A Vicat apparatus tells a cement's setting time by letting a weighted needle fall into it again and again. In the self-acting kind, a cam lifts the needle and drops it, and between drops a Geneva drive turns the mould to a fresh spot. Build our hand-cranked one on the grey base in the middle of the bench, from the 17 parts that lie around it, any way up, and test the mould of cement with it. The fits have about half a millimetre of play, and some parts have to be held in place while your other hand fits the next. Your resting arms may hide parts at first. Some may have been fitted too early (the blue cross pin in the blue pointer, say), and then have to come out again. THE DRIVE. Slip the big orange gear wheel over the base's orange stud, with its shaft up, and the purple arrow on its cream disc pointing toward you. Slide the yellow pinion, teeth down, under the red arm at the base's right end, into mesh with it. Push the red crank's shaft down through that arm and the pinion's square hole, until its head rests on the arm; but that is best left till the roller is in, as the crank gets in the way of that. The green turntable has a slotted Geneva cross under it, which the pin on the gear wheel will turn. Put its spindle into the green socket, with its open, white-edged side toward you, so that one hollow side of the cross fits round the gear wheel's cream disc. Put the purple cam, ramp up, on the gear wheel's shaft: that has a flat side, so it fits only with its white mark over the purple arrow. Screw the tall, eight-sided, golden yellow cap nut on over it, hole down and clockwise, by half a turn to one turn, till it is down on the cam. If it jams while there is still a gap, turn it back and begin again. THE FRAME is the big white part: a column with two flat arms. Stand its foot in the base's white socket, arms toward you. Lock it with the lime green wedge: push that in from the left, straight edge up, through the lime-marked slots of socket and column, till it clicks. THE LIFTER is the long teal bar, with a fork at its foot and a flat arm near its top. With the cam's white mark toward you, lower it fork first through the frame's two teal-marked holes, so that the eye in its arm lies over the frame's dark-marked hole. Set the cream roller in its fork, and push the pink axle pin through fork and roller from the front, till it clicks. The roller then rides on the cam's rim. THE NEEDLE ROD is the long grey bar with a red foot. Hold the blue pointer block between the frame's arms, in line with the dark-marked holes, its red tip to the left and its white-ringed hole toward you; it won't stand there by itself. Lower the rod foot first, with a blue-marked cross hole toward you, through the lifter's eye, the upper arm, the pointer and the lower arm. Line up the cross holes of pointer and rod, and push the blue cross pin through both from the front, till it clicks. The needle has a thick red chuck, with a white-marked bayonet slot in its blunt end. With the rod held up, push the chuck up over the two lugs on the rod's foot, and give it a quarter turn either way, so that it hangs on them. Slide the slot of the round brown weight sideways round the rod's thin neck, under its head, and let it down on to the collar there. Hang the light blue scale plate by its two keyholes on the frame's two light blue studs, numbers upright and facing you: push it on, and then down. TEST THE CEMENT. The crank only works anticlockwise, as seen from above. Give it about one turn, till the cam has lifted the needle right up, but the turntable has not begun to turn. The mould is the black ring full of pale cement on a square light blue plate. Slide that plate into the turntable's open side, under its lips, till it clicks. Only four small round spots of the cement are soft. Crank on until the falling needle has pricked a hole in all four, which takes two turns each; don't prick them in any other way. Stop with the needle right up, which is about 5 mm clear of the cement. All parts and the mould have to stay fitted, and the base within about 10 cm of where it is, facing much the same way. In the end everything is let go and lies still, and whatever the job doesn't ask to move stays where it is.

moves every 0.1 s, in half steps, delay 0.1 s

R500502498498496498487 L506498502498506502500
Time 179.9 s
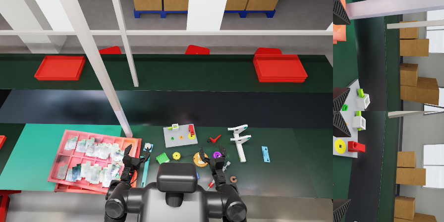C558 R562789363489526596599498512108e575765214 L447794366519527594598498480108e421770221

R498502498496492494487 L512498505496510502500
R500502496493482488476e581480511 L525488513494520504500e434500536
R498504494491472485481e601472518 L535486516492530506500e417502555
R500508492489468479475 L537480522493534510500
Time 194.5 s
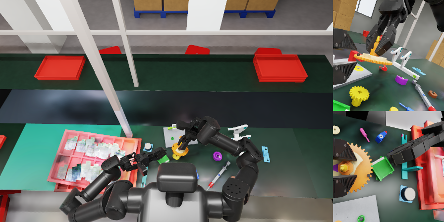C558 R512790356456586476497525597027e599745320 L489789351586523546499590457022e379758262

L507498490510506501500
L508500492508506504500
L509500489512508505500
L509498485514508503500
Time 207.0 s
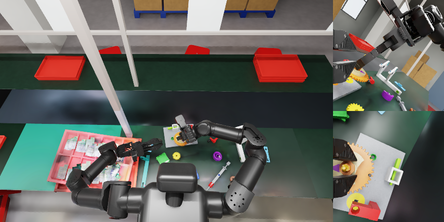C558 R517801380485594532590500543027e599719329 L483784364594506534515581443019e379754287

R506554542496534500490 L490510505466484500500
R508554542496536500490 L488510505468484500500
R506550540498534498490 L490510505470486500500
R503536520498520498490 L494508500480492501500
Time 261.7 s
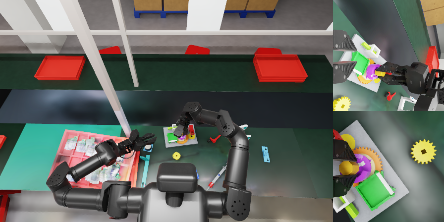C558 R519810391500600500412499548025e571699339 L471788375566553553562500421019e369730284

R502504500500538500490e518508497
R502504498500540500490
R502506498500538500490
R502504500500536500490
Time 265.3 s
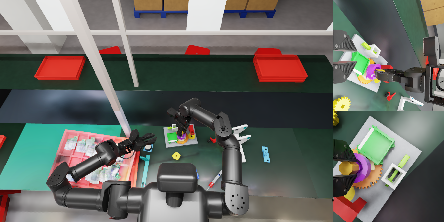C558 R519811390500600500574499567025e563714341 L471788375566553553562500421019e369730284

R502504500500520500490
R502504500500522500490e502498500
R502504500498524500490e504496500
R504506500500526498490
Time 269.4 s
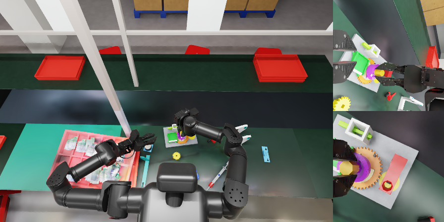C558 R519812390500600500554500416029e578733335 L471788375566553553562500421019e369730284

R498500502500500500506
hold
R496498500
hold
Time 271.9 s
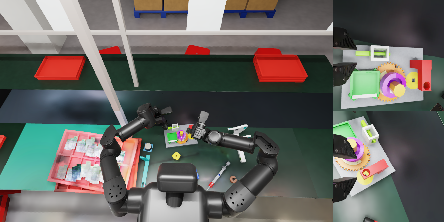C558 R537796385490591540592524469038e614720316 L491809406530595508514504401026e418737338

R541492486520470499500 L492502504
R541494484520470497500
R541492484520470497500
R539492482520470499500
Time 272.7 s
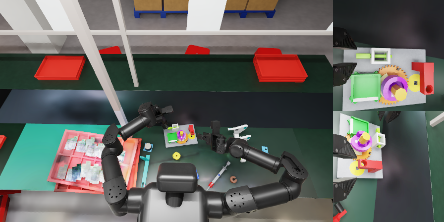C558 R551792380469575558595522522038e631717287 L490810407529595508514504401026e421736339

R541492484520470499500
R543496481520472497500
R541496482520472497500
R539496480520472499500
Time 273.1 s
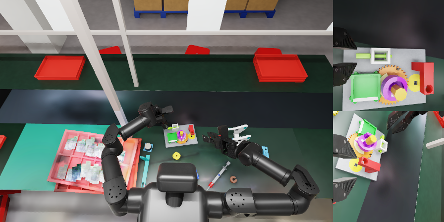C558 R557789377457566561588516544038e634716274 L490810407529595508514504401026e421736339

R529500490510486499500
R527504490506488500500
R521498489512480499500
R531502490512484497500
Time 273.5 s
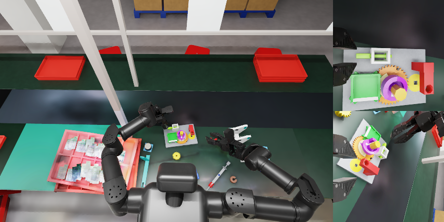C558 R561787375447560560579510560038e634715265 L490810407529595508514504401026e421736339

R519504491506492500500
R516504495504494500500
R514502493506490500500
R518502493506490500500
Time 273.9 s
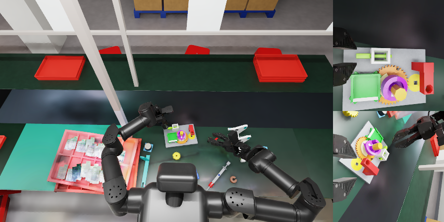C558 R565787374442556559573505568038e634715261 L490810407529595508514504401026e421736339

R519502491506490500500
R518502493506490500500
R516504495504494498500
R510504495
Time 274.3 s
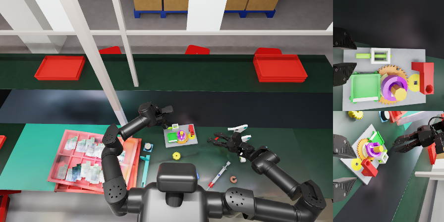C558 R568786373437553557567500574038e634715260 L490810407529595508514504401026e421736339

R504502496
R502502498
R500502498
R500502498
R500502498
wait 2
L504506500
L508512502
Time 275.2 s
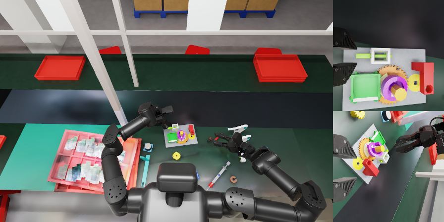C558 R569786372437553557567500575038e634715259 L490810407529595508514504401026e421736339

L516528503496498500500
L518536503
L512530501496500500500
L506526502
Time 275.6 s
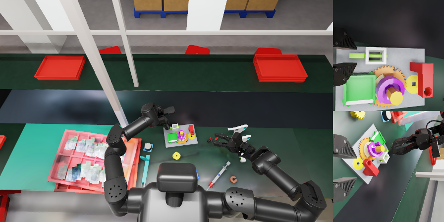C558 R569786372437553557567500575038e634715259 L494814408529595506514502401026e425738339

L506524502
L508524500
L506518502498500498500
L504516502
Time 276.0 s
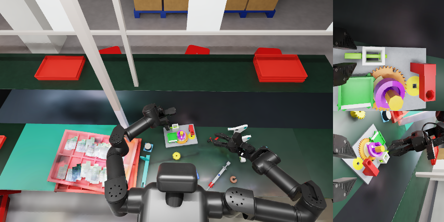C558 R569786372437553557567500575038e634715259 L495818408529595505513501401026e428740340

L502516500
L504516498
L504516500
L502510500
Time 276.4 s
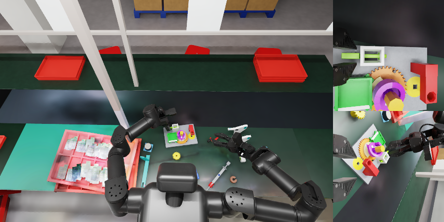C558 R569786372437553557567500575038e634715259 L496821408530595505513501401026e430741339

L500506500
hold
L500502500500498500474
L500502500500498500474
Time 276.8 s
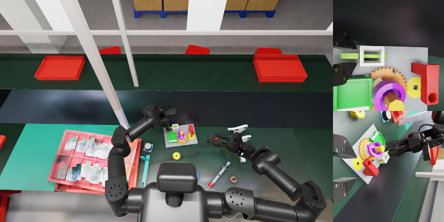C558 R569786372437553557567500575038e634715259 L496822408530595505513500401026e430741339

L502502500500500500483
L502500500500500500489
L502500500500500500489
L502500500500500500489
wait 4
L486500497
L472500496
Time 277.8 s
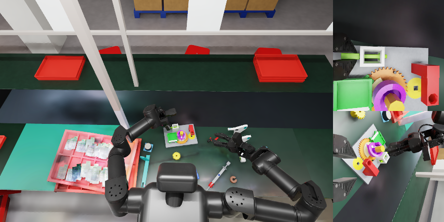C558 R569786372437553557567500575038e634715259 L496822408530595505514501401012e430741339

L460500494
L462500494
L464500496
L470500496
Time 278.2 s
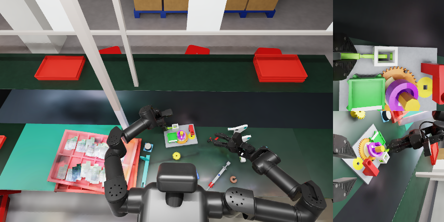C558 R569786372437553557567500575038e634715259 L489822407530595505514501401012e424742338

L474500498
L484498499
L486498499
L486498499
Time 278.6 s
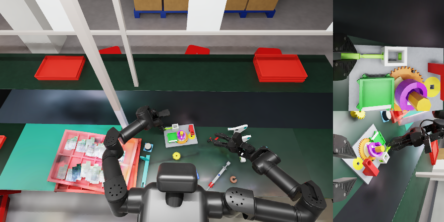C558 R569786372437553557567500575038e634715259 L485823407530595505514501401012e420742337

L484500499
L484500499
L484498497
L486498499
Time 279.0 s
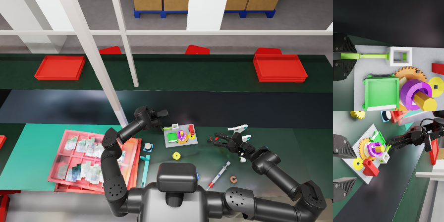C558 R569786372437553557567500575038e634715259 L482823406530595505514501401012e418742336

L492498500
hold
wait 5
L498498496502496498490
L496496492502490496490
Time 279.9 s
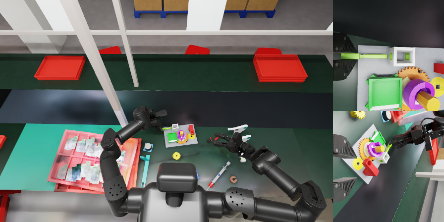C558 R569786372437553557567500575038e634715259 L480823406530595505514501401012e417742336

L491496483502480492490
L488492475503472490490
L484492469503466488490
L488490467503466486490
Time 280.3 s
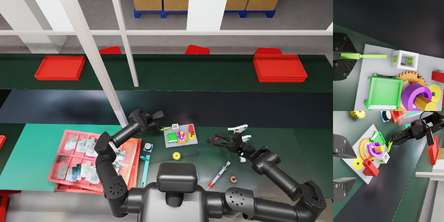C558 R569786372437553557567500575038e634715259 L477821403534593513531502405012e409746330

L486492469503466488490
L488492471501464490490
L490494475500464492490
L489494479498464494490
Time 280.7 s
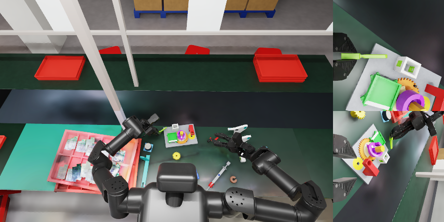C558 R569786372437553557567500575038e634715259 L474820397535590524555501417012e403754321

L493496480496464496490
L495498482496462496490
L497500484494462498490
L491502488492462500490
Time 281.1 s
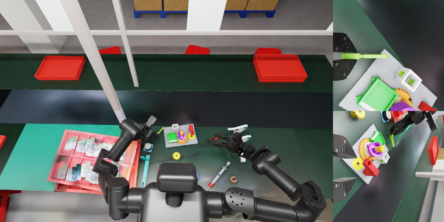C558 R569786372437553557567500575038e634715259 L473819393530590531575498434012e408765315

L484504497490458505490
L488506493488456505490
L489510491486456503490
L489512489486454503490
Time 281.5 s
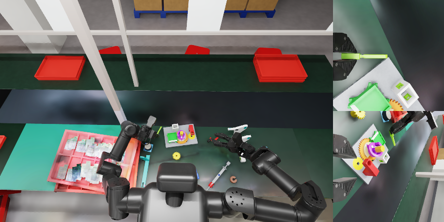C558 R569786372437553557567500575038e634715259 L471819392520592533589497455012e412768314

L489512489486456505490e492500494
L493514488486462505490e478490499
L491510490488466509490
L499508488488466505490
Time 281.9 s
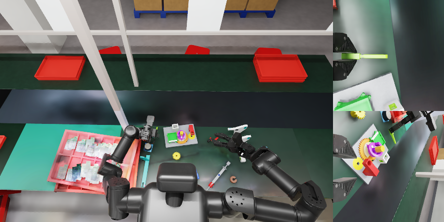C558 R569786372437553557567500575038e634715259 L469821391508595529598497482012e413770313

L504506492494482502490e494496500
L502504494
hold
hold
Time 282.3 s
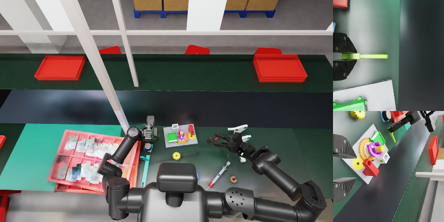C558 R569786372437553557567500575038e634715259 L468822390502597526600499497012e412770313

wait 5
L500510500
L502518500
L502518496
L502518496e477480509
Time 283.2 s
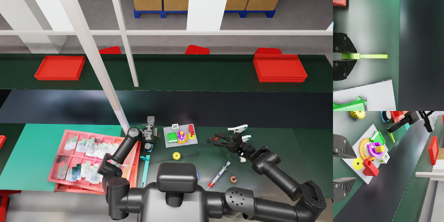C558 R569786372437553557567500575038e634715259 L469823390502597526600499497012e412770313

L502518498e473474512
L496514500
L502510498
L500510500
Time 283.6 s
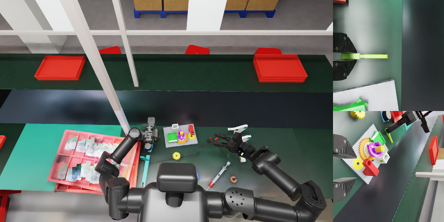C558 R569786372437553557567500575038e634715259 L469826390502597526600499497012e409767314

L498514498e486484509
L500512496e486484509
L498504500
hold
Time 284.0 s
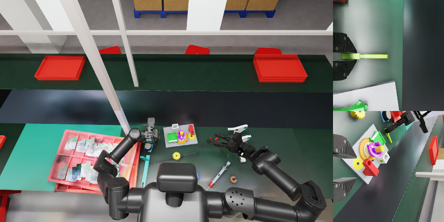C558 R569786372437553557567500575038e634715259 L469828390502597526600499497012e407765314

hold
hold
L500502500498500500514
L500502500498500500514
L500502498500500500512
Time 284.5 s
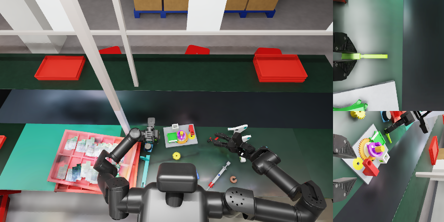C558 R569786372437553557567500575038e634715259 L469828390502597525600499497016e407765315

L500500498500500500505
hold
hold
hold
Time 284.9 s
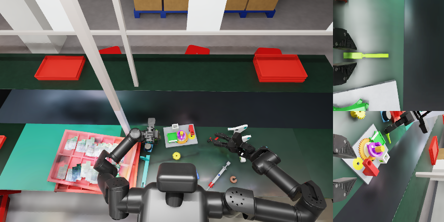C558 R569786372437553557567500575038e634715259 L469828389502597525600499497024e407765314

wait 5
R510504497498504500500 L500490498
R520508497496508498500 L500482496
R542514494490516497500 L502460492504504498500
R558516493488522495500 L501442486508508496500e460470498
R568518492488526493500 L503448486516518493500e445466487
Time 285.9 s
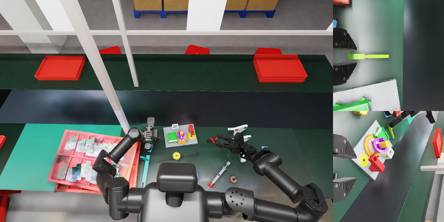C558 R575789371443557559573503569038e634714256 L469822388503596526600498496024e405764314

R568520490486526493500 L505462486522524493500
R544512493490518495500 L505482486514518495500
R544512493490518495505 L505480486512516493500
R556520491488522493505 L505472486517522491500
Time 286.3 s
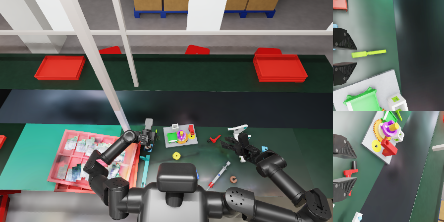C558 R587793369456565561583505555038e633713252 L469815386512592536598494482024e396759310

R546516495492518494500 L501478488514516493500
R544520495492516494500 L503480486512516493500
R558530493488522495500 L507474486515522491500
R550524493490518495500 L501478488514516493500
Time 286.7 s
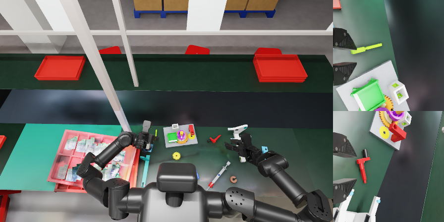C558 R597798367467572561591505542042e633713251 L469810384523587544594491468024e389756305

R548526493490518495500 L503478486514516493500
R554534493488522495500 L507474486515520491500
R546532493490518495500 L503476488514518493500
R546536493490516495500 L503478486514516493500
